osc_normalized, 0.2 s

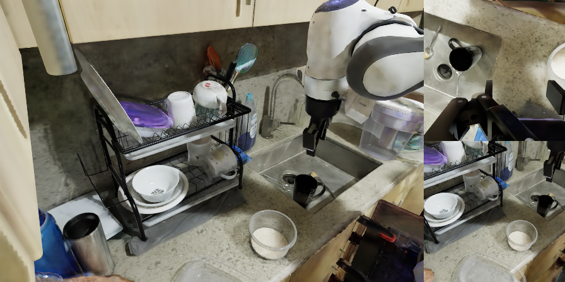R 377 23 466, -3 -25 -97, -4 97 -25, 65. Camera 233 620 816, 55 -65 -53, -76 -65 1

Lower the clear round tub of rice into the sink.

[0.005, 0.090, -0.278, 0.139, -0.084, -0.072, -0.05]
